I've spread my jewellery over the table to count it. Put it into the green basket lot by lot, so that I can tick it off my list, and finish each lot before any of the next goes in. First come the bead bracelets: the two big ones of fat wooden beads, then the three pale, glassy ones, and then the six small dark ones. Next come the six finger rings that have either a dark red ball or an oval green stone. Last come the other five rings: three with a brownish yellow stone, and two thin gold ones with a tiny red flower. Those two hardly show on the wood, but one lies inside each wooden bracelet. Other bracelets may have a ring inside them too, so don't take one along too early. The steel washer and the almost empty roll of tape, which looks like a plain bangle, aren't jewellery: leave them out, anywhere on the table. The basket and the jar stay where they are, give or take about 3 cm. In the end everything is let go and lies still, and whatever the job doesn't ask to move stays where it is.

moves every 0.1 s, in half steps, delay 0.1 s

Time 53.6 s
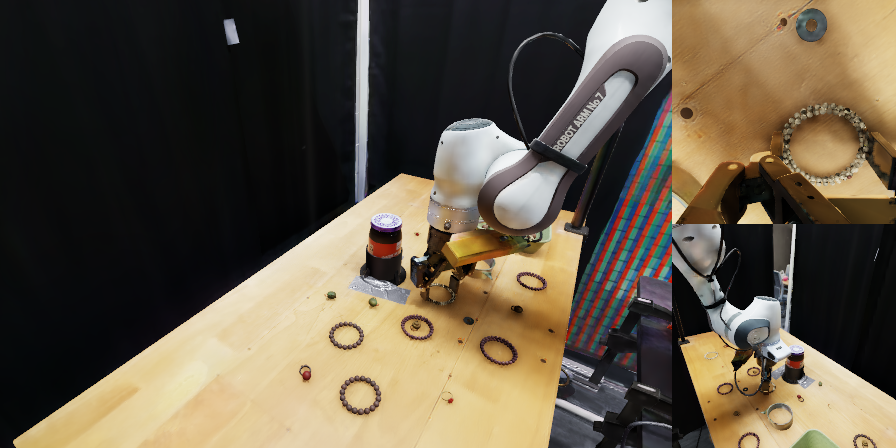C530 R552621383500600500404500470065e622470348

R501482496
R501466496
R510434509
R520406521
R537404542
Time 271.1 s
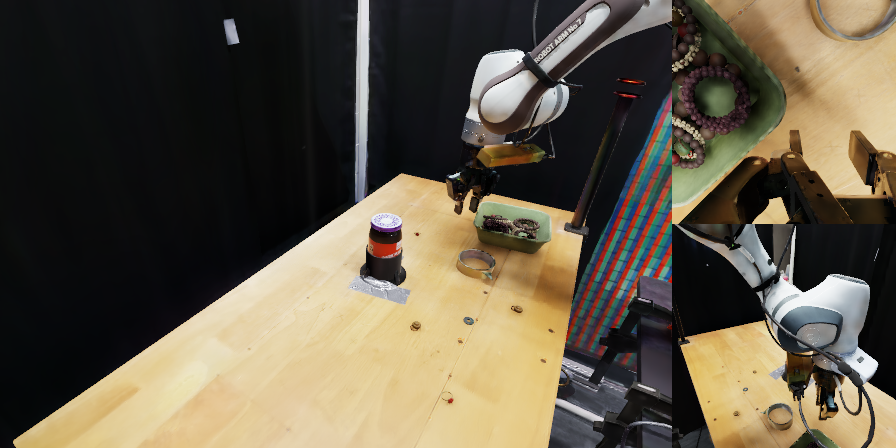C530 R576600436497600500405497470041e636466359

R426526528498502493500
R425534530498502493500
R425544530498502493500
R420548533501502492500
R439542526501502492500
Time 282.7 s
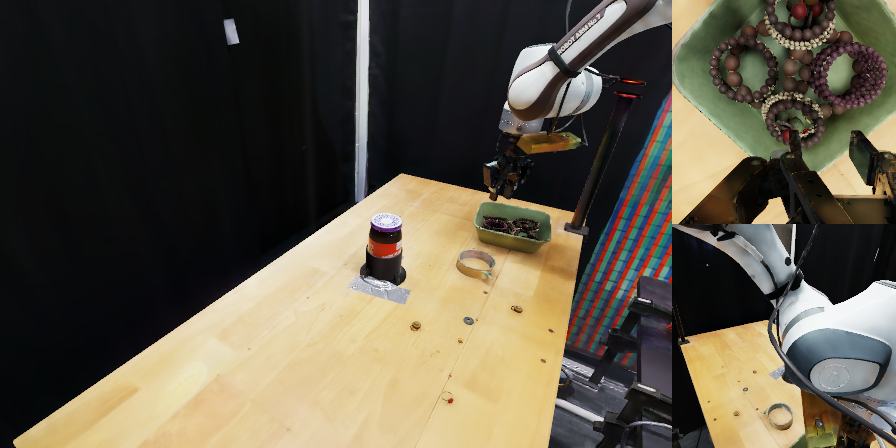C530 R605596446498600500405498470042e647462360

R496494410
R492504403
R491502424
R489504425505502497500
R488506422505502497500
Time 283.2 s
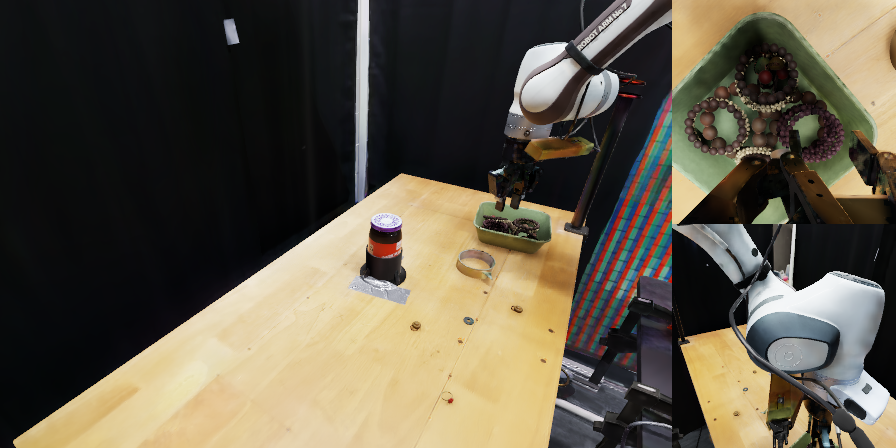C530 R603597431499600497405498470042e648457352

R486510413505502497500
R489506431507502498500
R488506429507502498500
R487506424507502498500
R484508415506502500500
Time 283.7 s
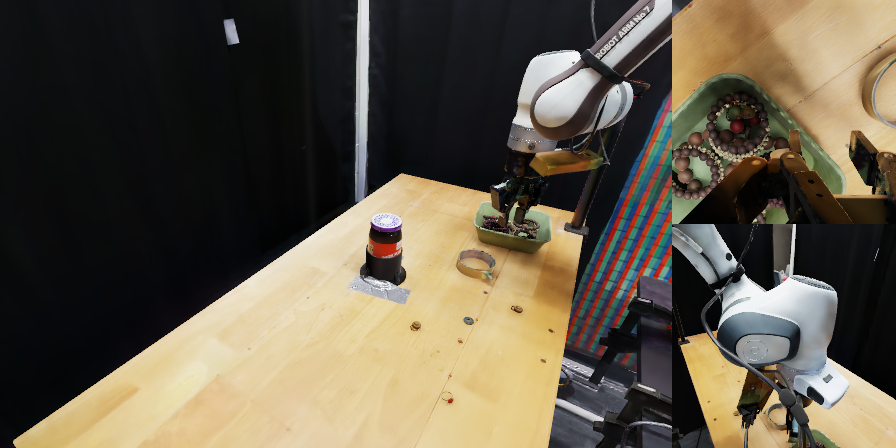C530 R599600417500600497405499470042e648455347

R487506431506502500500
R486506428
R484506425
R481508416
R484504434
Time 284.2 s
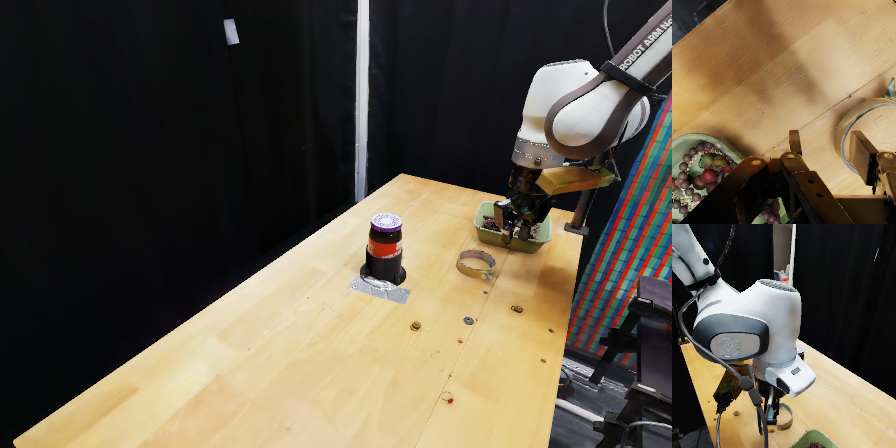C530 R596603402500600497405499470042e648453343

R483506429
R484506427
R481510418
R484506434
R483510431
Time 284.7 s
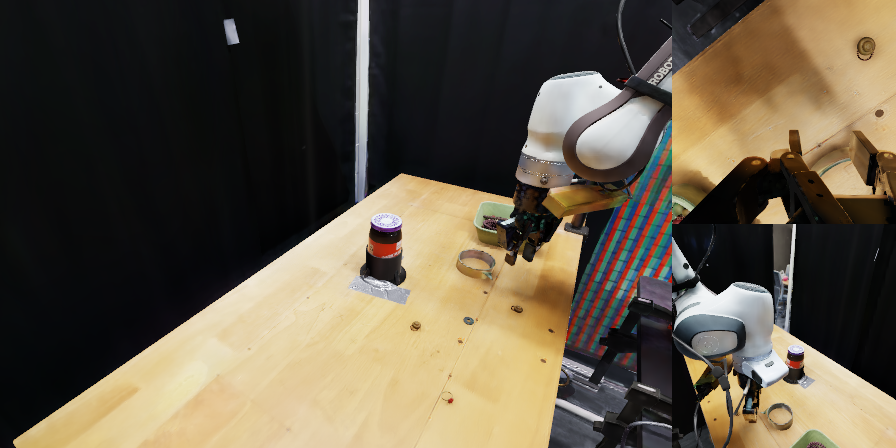C530 R592606387500600497405499470042e647452339

R481516431
R480520426
R481526431
R484532444
R486534458
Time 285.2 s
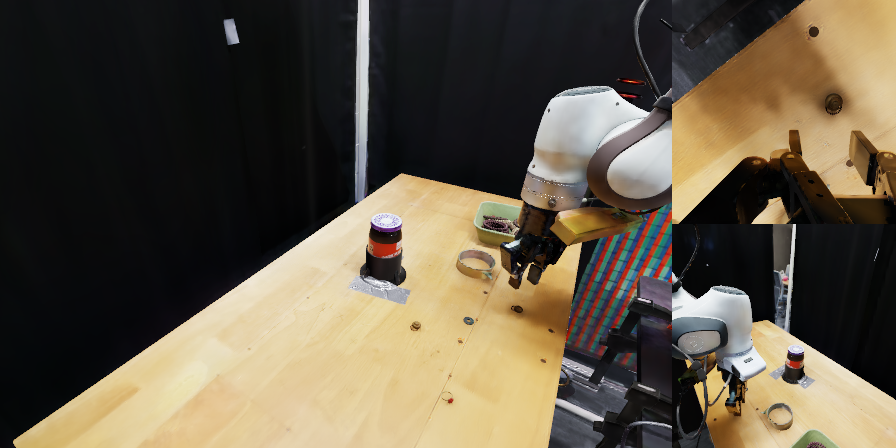C530 R589610374500600498405500470042e645453337

R489528475
R490530486
R491530495
R492530498
R492530499
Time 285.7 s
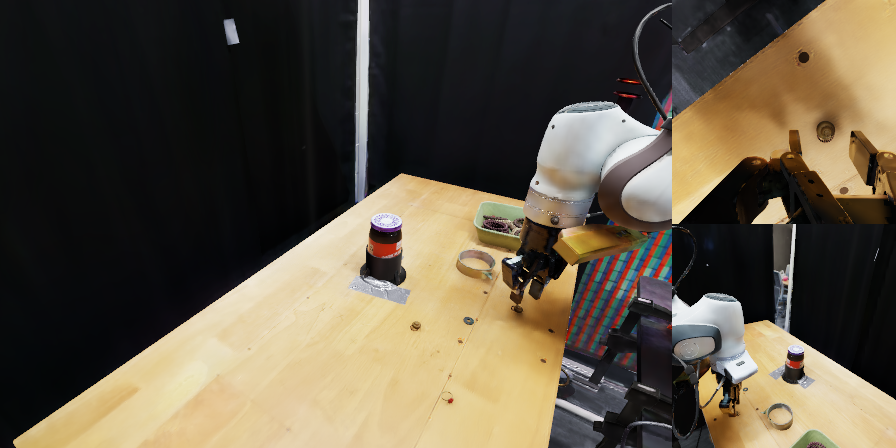C530 R589614371500600499404500470042e643454338

R492522499
R489522501
R489522503
R488524504
R488520504
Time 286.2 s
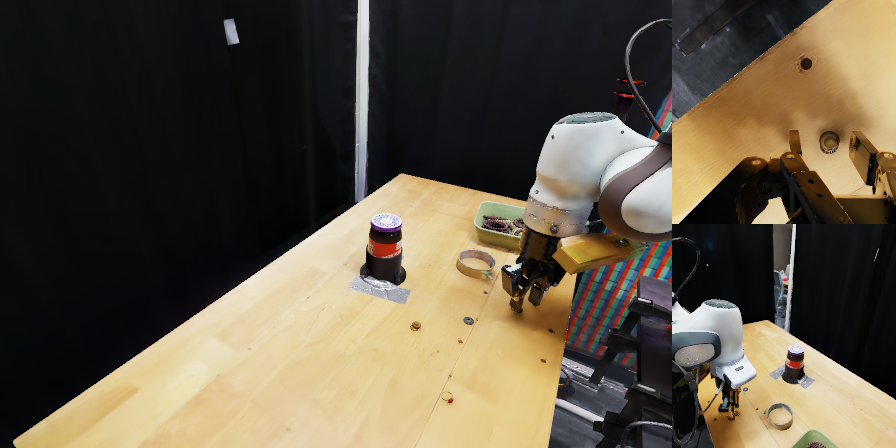C530 R589617371500600498404499470042e640456340

R487516506
R487510506
R487508508
R489506509
R489506507
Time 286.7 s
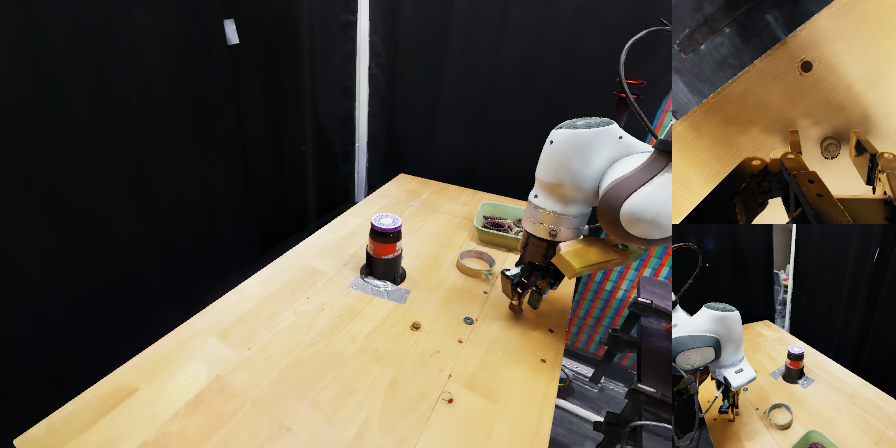C530 R589618371500600499404499471042e638457341

R490506505
R493506502
R496504501
hold
hold
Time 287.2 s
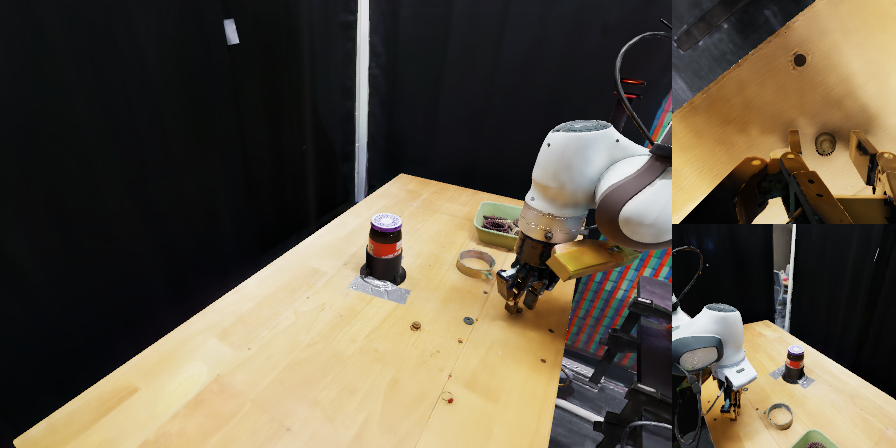C530 R588619371500600500404500471042e637457342

hold
hold
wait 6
R502498501500500500460
R502498501500500500460
R502498501500500500461
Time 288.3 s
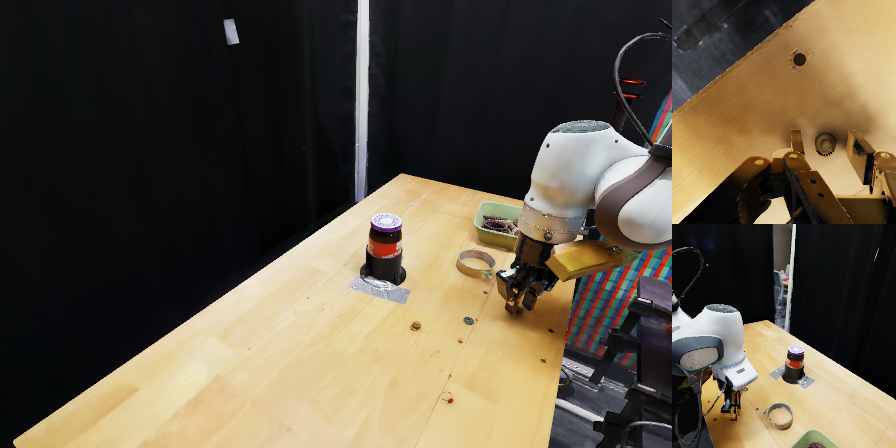C530 R588619371500600500404500471028e637457342

R502498501500500500472
R502498501500500500482
R502498501500500500485
R502498501500500500485
R502498501500500500485
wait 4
R502482501
R503468499
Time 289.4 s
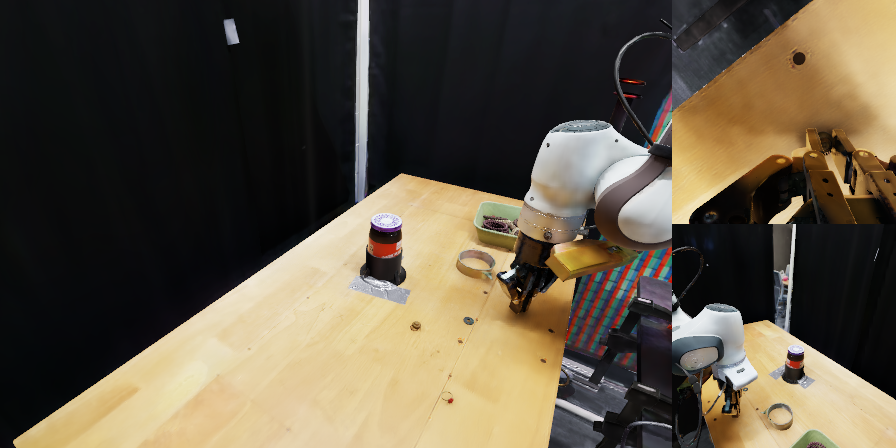C530 R587619372499600500404499471016e639456341

R512444514
R525426527
R537428548
R547436562
R552448567
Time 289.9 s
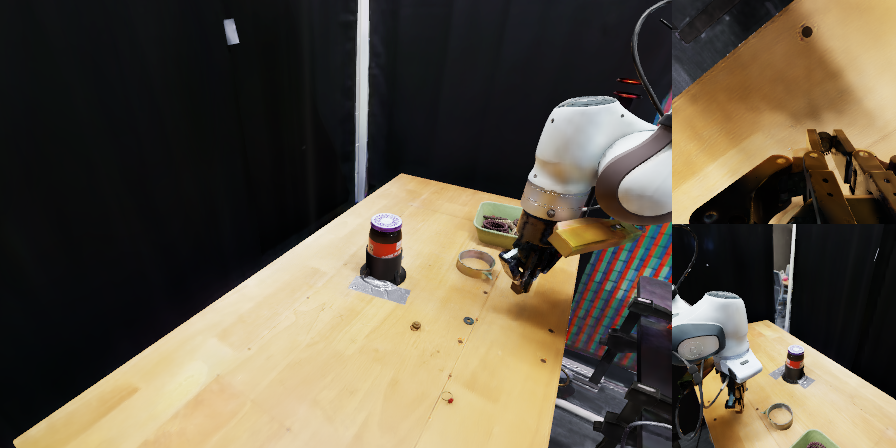C530 R590609379499600502404499472016e645453338

R541468547495496496490
R539476548495496496490
R535482554494496498490
R539482567494498498490
R529486554494498498490
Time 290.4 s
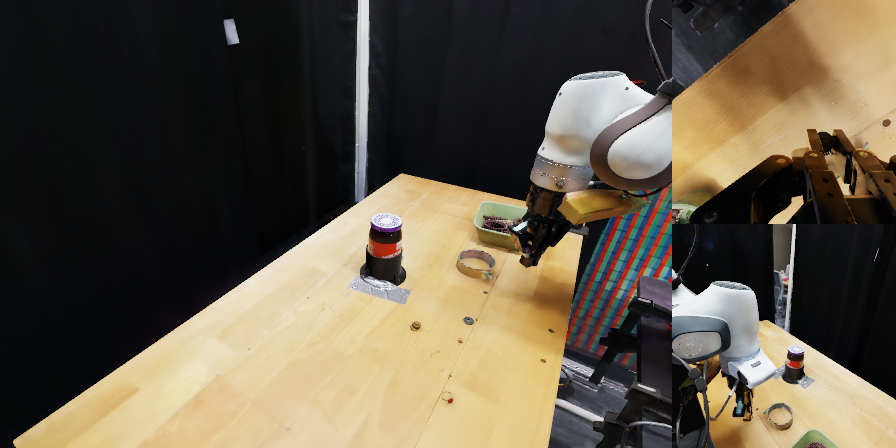C530 R598604391499600502404500472015e651451337

R529486558494498498490
R528484562494498498490
R533482572494498498490
R526486557494498500490
R528490562494498500490
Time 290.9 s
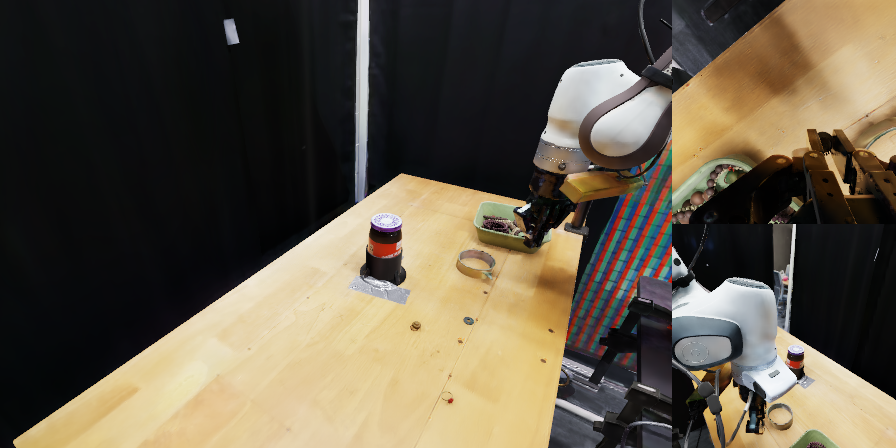C530 R605600403500600503404500472015e654451339

R529492564494496500490
R535492574494496498490
R523498558492496498490
R526508563492498498490
R524518567492498499490
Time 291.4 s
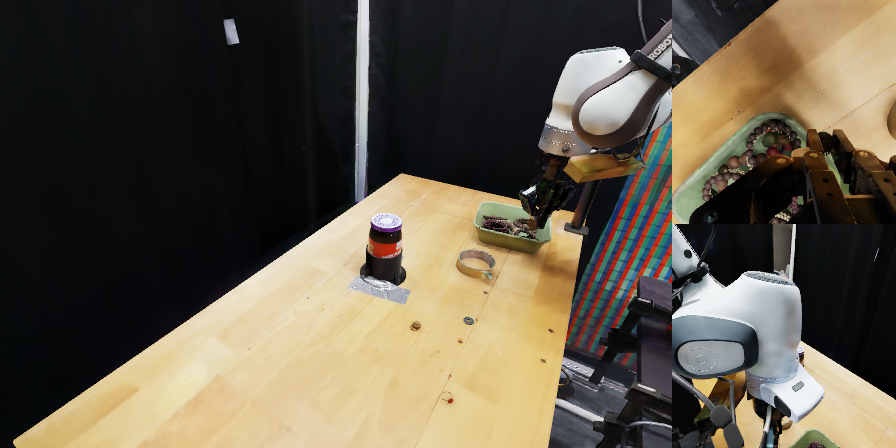C530 R612597415500600503404500472015e655451341

R526524568492498499490
R524538561492496499490
R518548548492496499490
R512552535494496500490
R503542524494498500490
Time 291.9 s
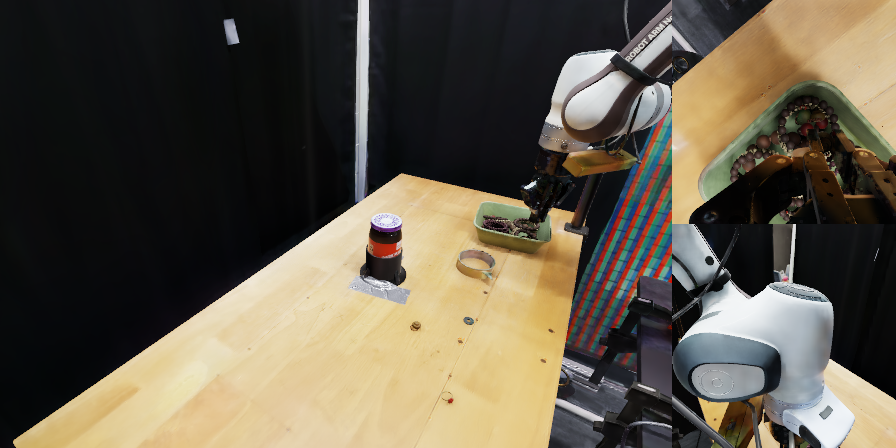C530 R618601424500600501404500472015e653454347

R496540518
R491538514
R492538512
R492538512
R490532511
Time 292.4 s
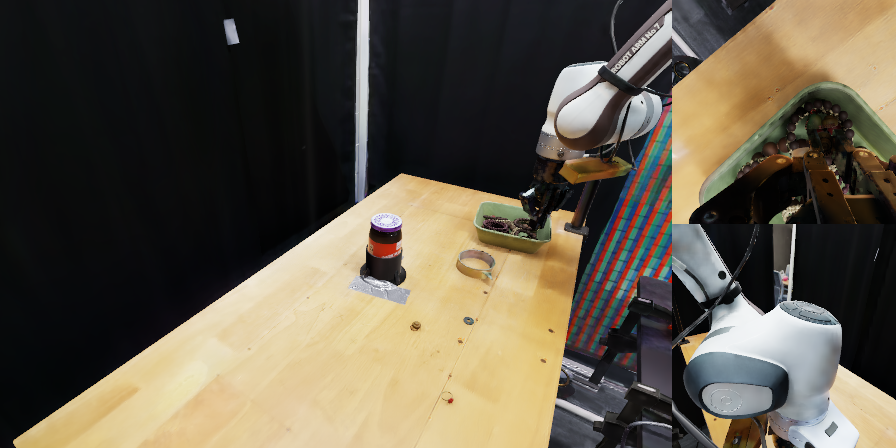C530 R619605424501600500404501472015e651455351

R490532511
R491532510
R491534510
R489530509
R489524509
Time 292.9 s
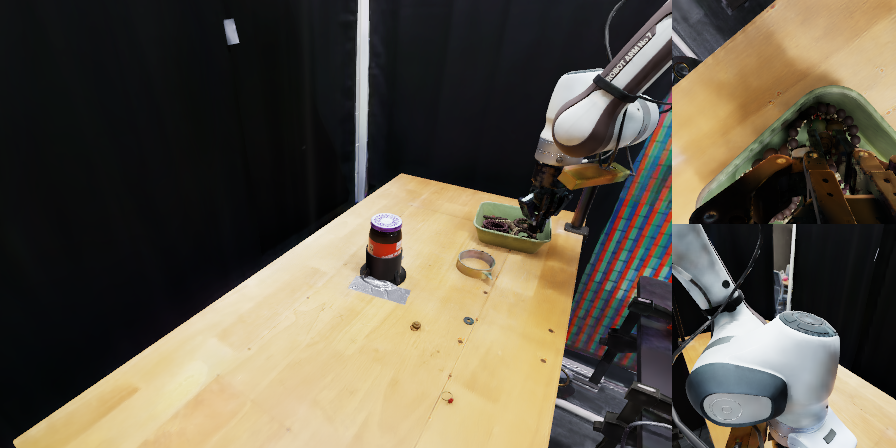C530 R620608424501600500404501472015e650457353

R489520509
R486516510
R486516510
R487516508
R489516507
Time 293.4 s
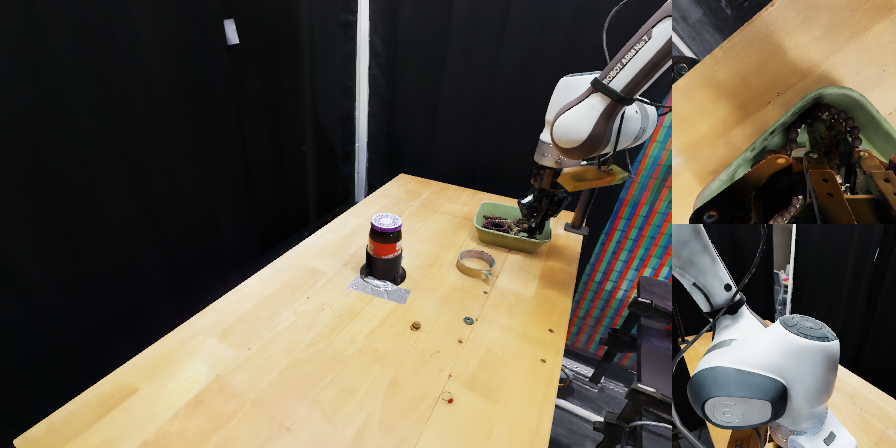C530 R619609425500600500404500472015e649457354

R494512506
R496508505
hold
hold
R501496498
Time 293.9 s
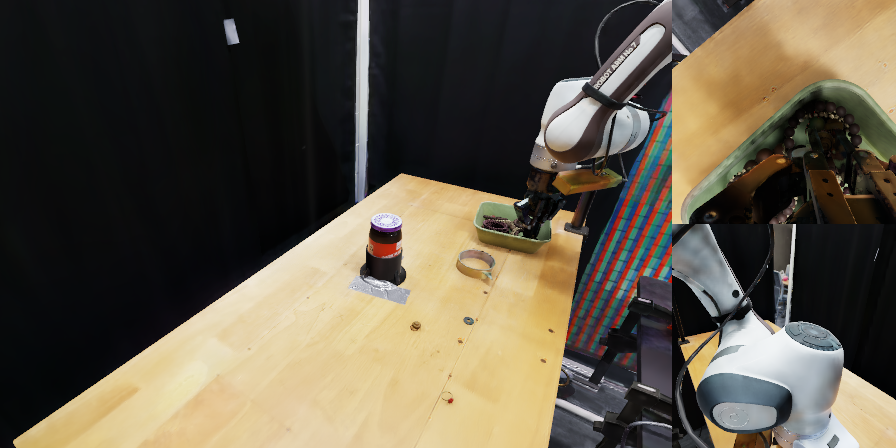C530 R618611426500600499404500471015e648459356

R501496496
R501496496
R501496496
R501496496
R501496496
R501496496
R501496496
R501494496500500500514
R501494496500500500509
R502478494500500500509
R503466490
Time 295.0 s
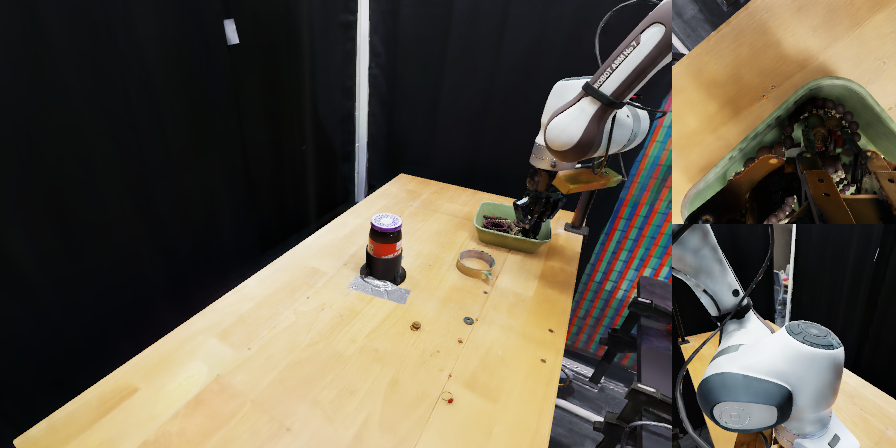C530 R618610426499600500404499471024e650457354

R495438477500500500518
R487414464499500497518
R466426445497500497515
R446446432497500497505
R433472421
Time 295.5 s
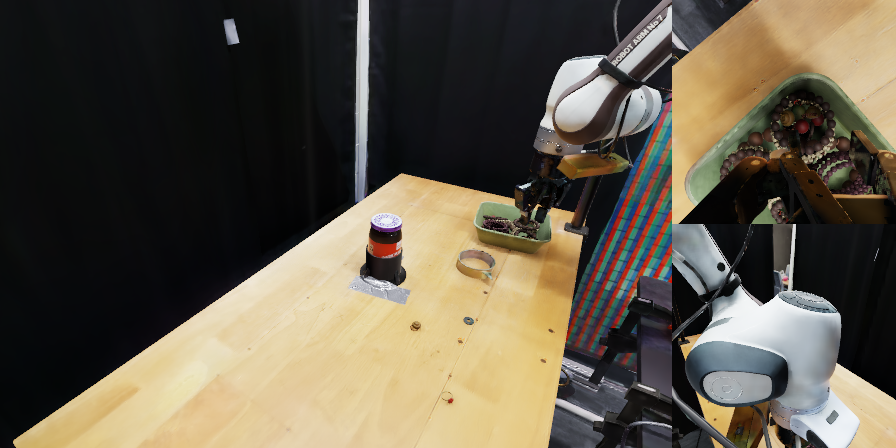C530 R613599422497600501405498470042e652454348

R449490437497502495500
R450504441498502493500
R447508445498504493500
R437510442498504493500
R447510451497502495500
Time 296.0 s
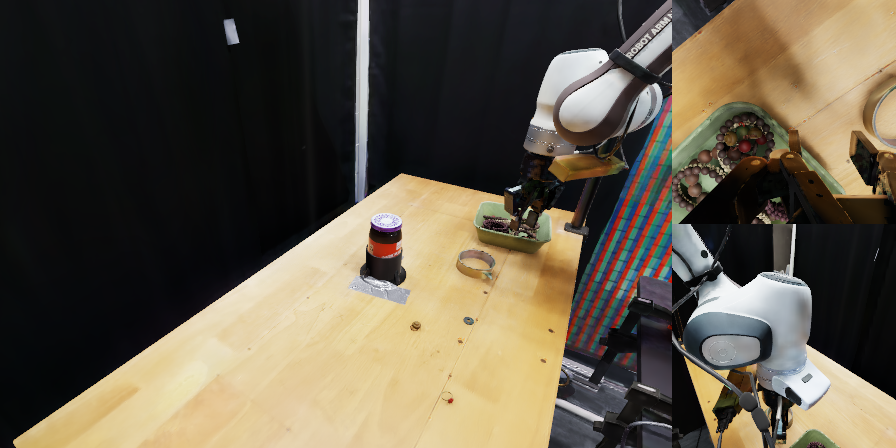C530 R600598410498600500405498470042e651452342

R443512450
R440514451
R433518447499504496500
R443518456500504494500
R438520457500504494500
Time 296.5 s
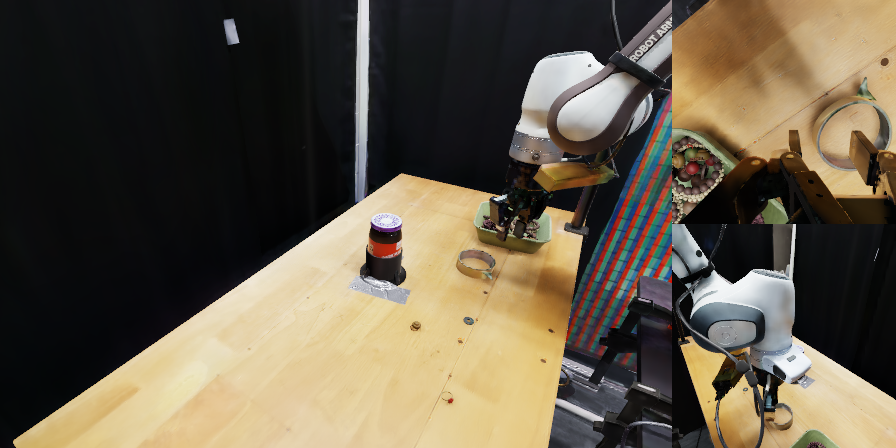C530 R590599401498600499405498469042e649452340

R434522457
R423522454
R431522465
R430522464
R426524463
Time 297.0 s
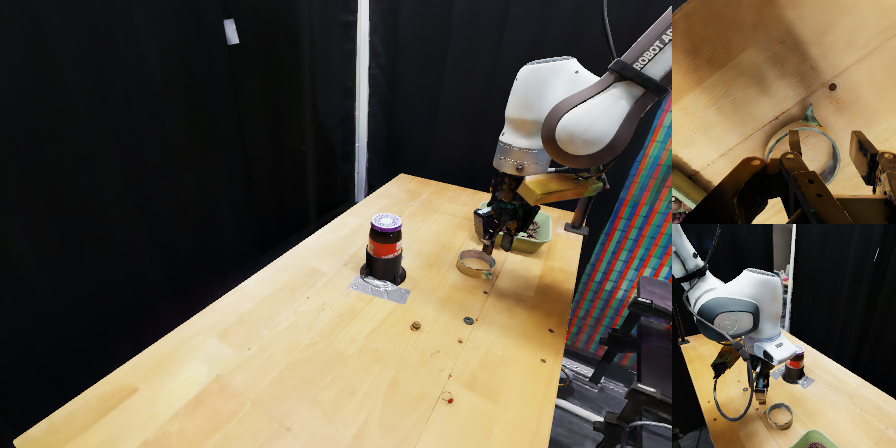C530 R578600390498600499405498470042e644454339

R419526457
R430524464
R428524462
R426526461
R418526454
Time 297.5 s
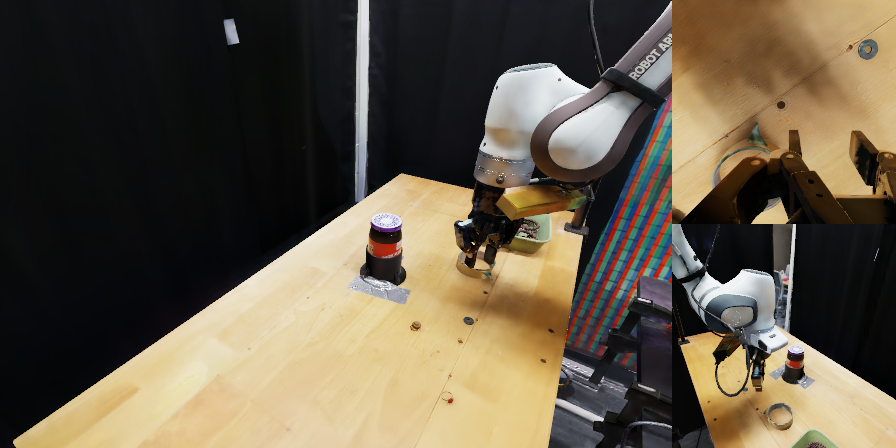C530 R567602383498600499405498470042e640455339

R430524462
R429526460
R427526459
R421526453502502494500
R433526459502502494500
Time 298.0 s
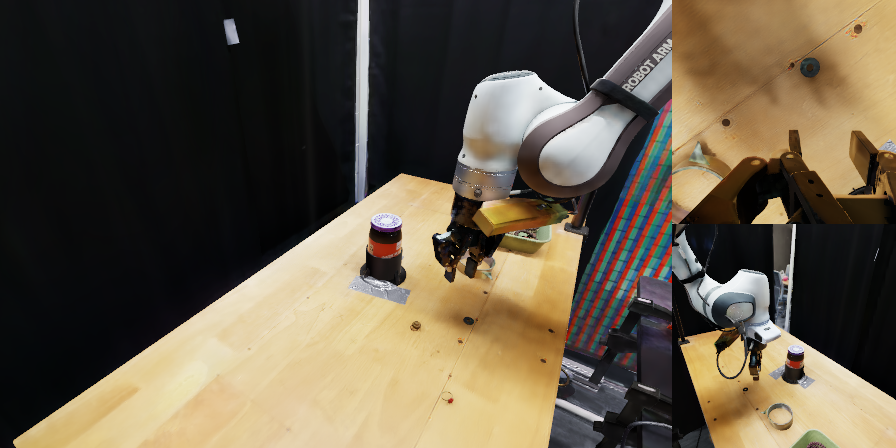C530 R554603374497600499405497470042e634458339

R432528457500502494500
R430530456501504492500
R424532454501504492500
R442530466501504492500
R450540471501502492500
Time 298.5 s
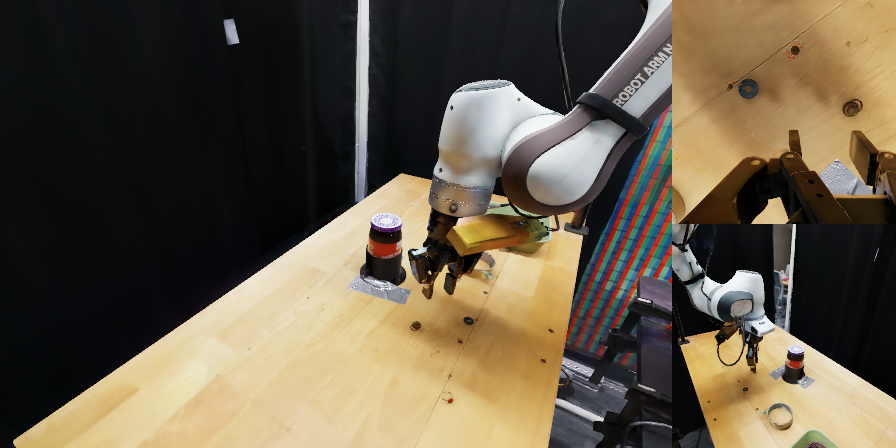C530 R542605364496600499405496470042e628462338

R462548481501502492500
R467554485501504490500
R474546489502504492500
R479546493502502492500
R486544498502502492500
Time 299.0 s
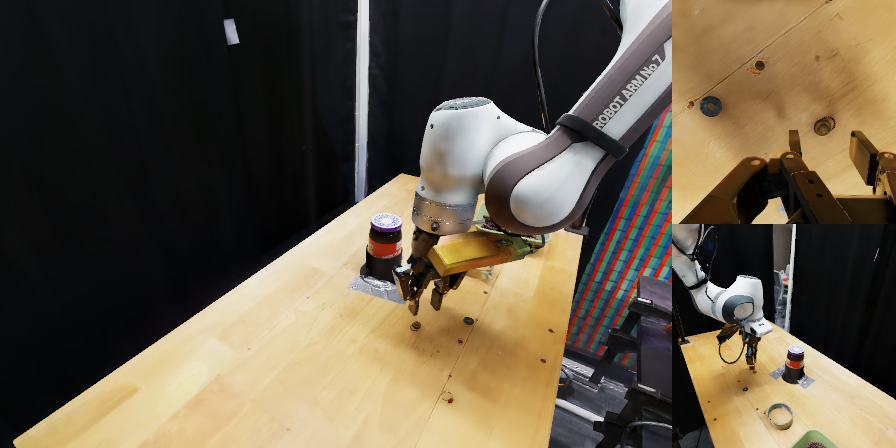C530 R537610361497600498405497470042e622466339

R489544503504502495500
R491542503504502495500
R491536503504502495500
R490536505505504497500
R488536504505504497500
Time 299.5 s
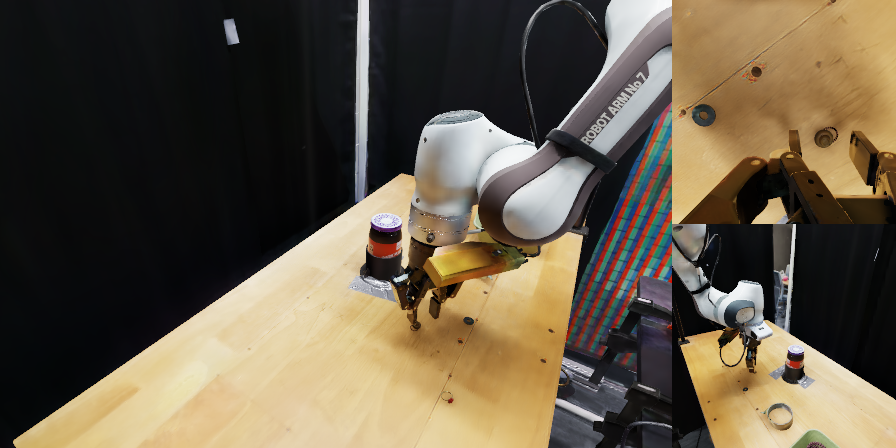C530 R537614360499600497405498470042e620468340

R490538505505502497500
R490536505505502497500
R489532507505502497500
R489526507505502497500
R489522507505502497500
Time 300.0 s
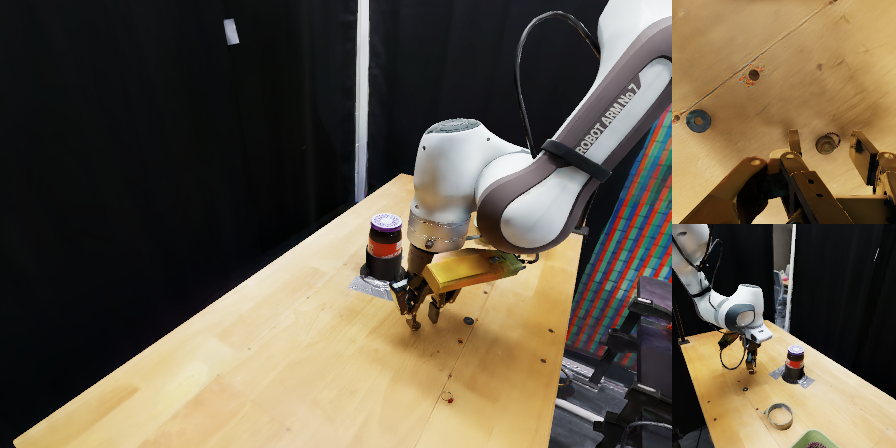C530 R537617360499600497405498470042e619470340

R489520507505502497500
R491520508505502497500
R492520506
R495516503
R496508501
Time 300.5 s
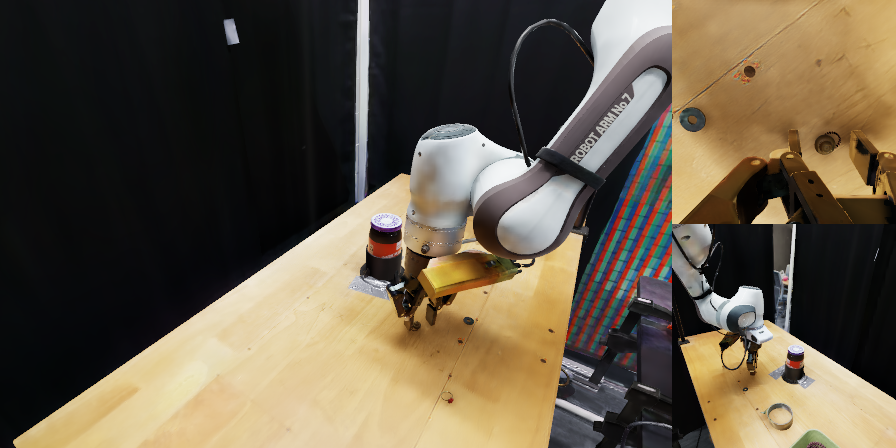C530 R536619361500600499404500470042e617471340

hold
hold
R502494501
R504496501
R504496499
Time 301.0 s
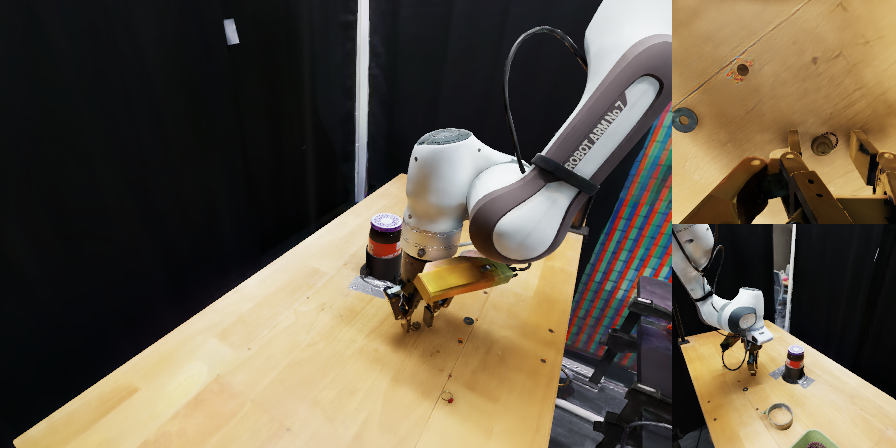C530 R536620361500600500404500471042e616472340

R504496499
R504496499
R504496499
R504496499
R504496499
R504496499500500500460
R504496499500500500460
R504498499500500500461
R504498499500500500471
R504500499500500500480
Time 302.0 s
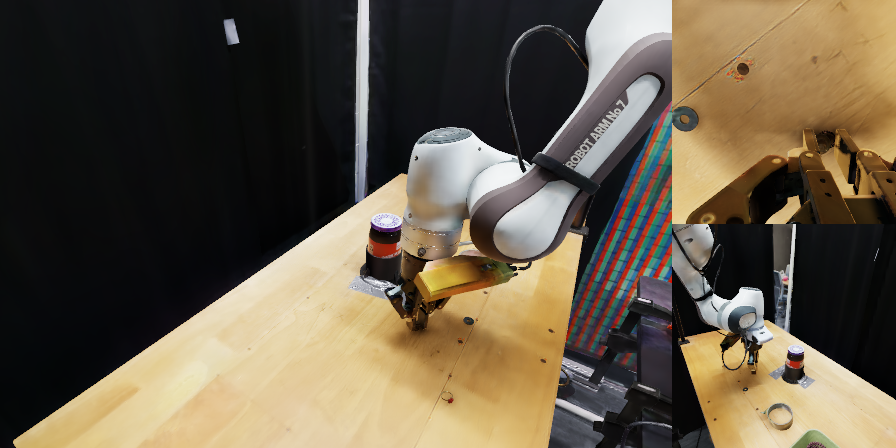C530 R536619361500600500404500471020e616472340

R503500499500500500480
R502500501500500500480
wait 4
R500484500
R500468500
R507440511
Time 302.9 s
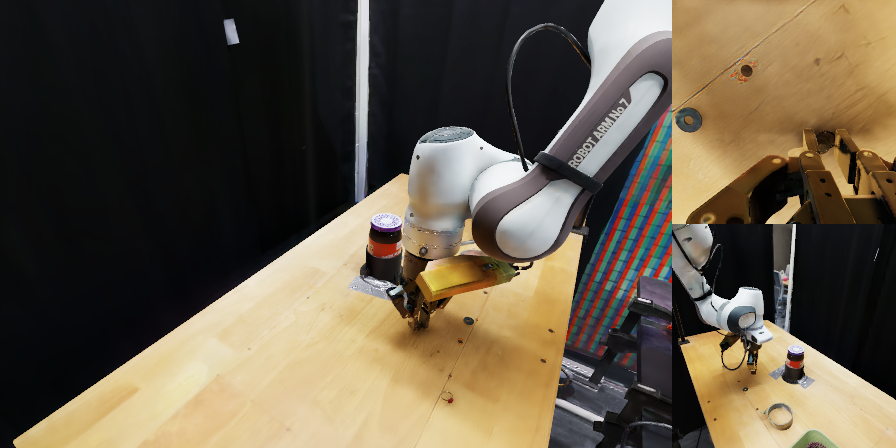C530 R536617361499600500404499471020e618470340

R519418519
R538420538
R555428550
R565442559496498494490
R553464538496498494490
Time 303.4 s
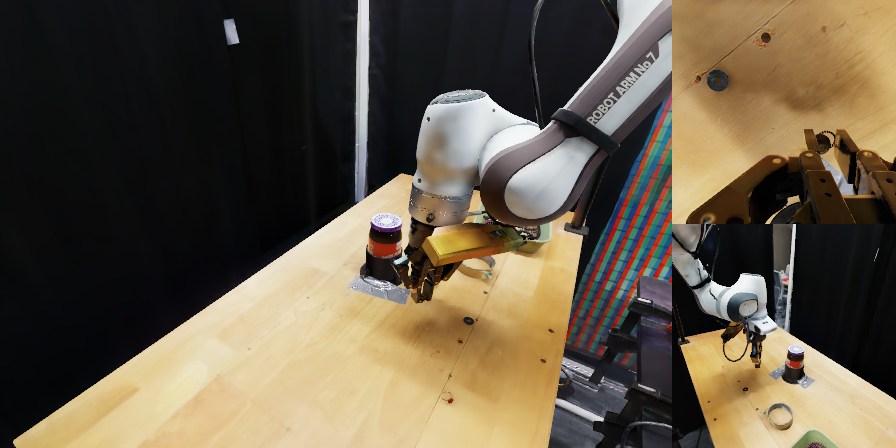C530 R540606370498600502404499472020e625464339

R552476540493498496490
R553486543493496496490
R560488553493496496490
R549490543495496496490
R548490545495498496490
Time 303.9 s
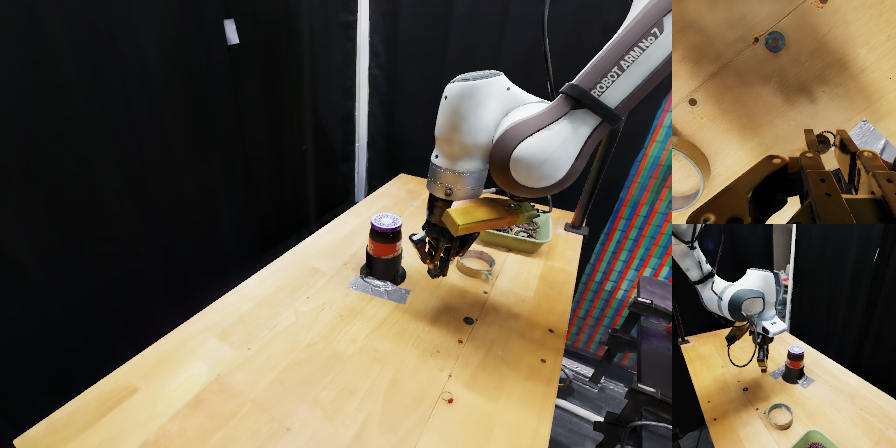C530 R549603381499600502404500472020e631461341

R550488548494498498490
R555488556494498498490
R545490544494496498490
R546490547494496498490
R545490548494496498490
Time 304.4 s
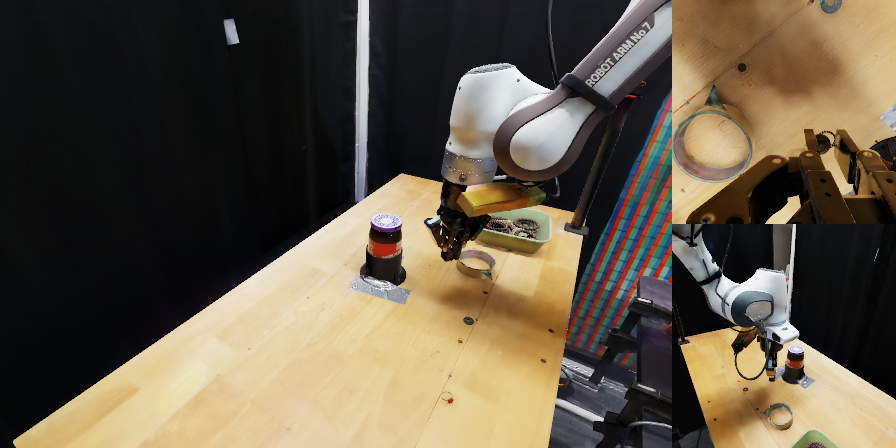C530 R558602392499600503404500472020e634460344

R553490557494496500490
R543492543494498500490
R543492548494498500490
R545492550494498498490
R550490559494496498490
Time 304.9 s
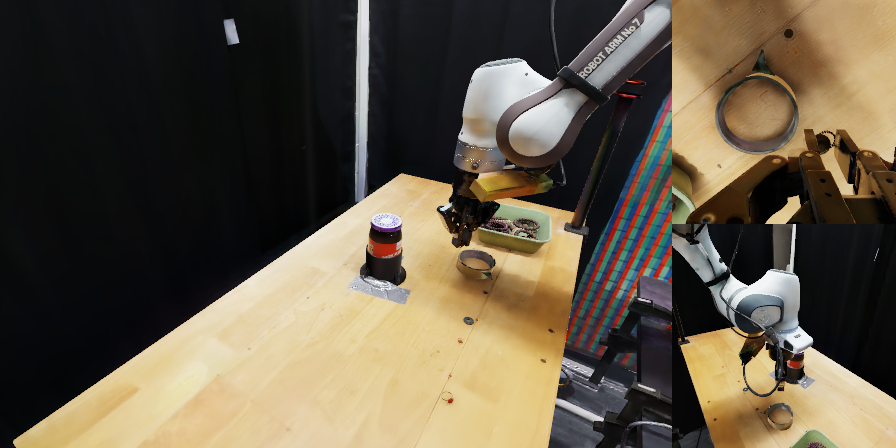C530 R567601403499600502404500472020e637459346

R538492544494496498490
R539490547492496499490
R540490551492496499490
R547488562492498499490
R534490549494498500490
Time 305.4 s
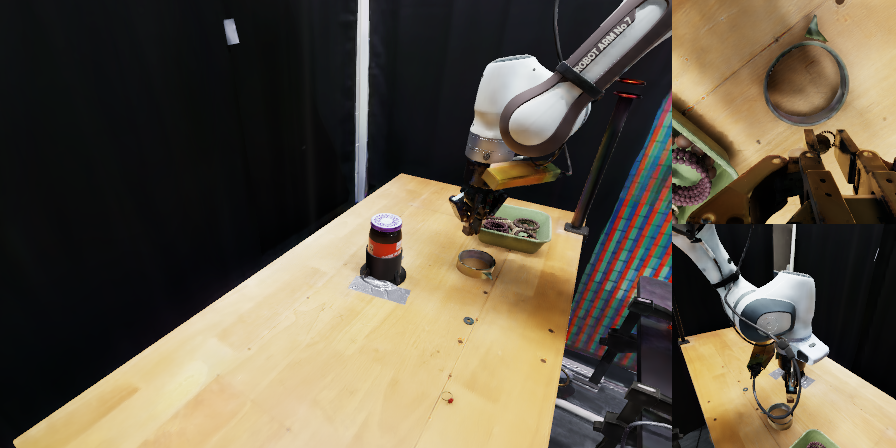C530 R578600416500600503404500472020e640459349

R535490554494498500490
R534492555494496500490
R542490566492496499490
R529494554492496499490
R531496559492496499490
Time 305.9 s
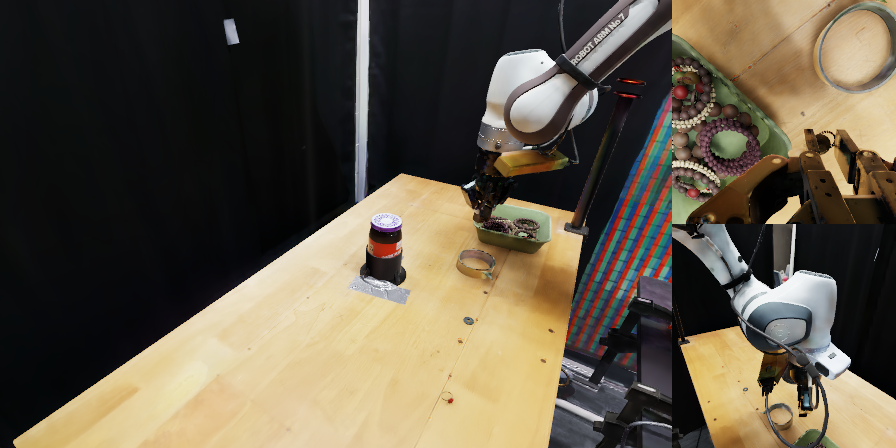C530 R586598426500600503404501472020e643459352

R531498561492496499490
R538502571492496499490
R526504557494498500490
R528508562494498500490
R529508564491496501490
